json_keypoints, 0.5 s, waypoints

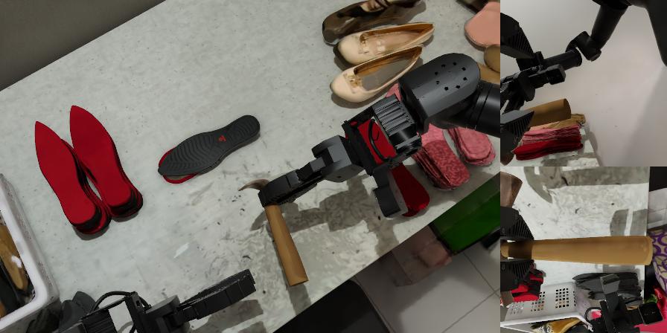R 355 -110 146, 10 82 -56, 17 54 82, 23. L 245 -5 201, -8 -99 8, 17 -9 -98, 68. Camera 211 13 958, 25 -14 -96, -49 -87 0
{"right": {"points": [343.7, -208.4, 213.4, 351.4, -121.3, 128.5, 358.8, -98.2, 163.6]}, "left": {"points": [254.2, 113.8, 191.3, 252.3, -9.5, 158.1, 237.4, -1.3, 244.2]}}

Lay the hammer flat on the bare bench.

{"right": {"points": [314.0, -204.4, 215.0, 323.2, -92.1, 172.5, 322.9, -86.6, 191.7]}, "left": {"points": [268.2, 103.8, 184.3, 259.3, -19.5, 152.2, 247.4, -10.1, 238.1]}}
